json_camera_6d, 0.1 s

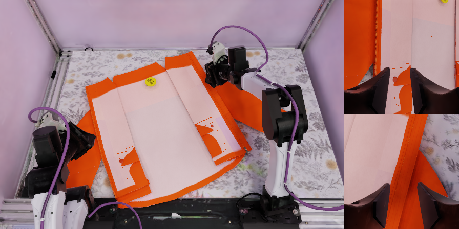R 160 -155 1114, -51 -22 83, 78 -54 33, 43. L -276 80 874, 6 -41 91, 78 -54 -30, 29. Camera 971, -2 -50 -86
{"right": {"position": [0.160, -0.155, 1.114], "rotation": [-0.374, -0.813, -0.447, 0.776, -0.538, 0.329], "gripper": 0.043}, "left": {"position": [-0.276, 0.080, 0.874], "rotation": [-0.618, -0.729, -0.294, 0.784, -0.545, -0.298], "gripper": 0.029}}

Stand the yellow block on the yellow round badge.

{"right": {"position": [0.209, -0.166, 1.111], "rotation": [-0.346, -0.819, -0.457, 0.802, -0.511, 0.308], "gripper": 0.044}, "left": {"position": [-0.276, 0.080, 0.874], "rotation": [-0.618, -0.729, -0.294, 0.784, -0.545, -0.298], "gripper": 0.030}}
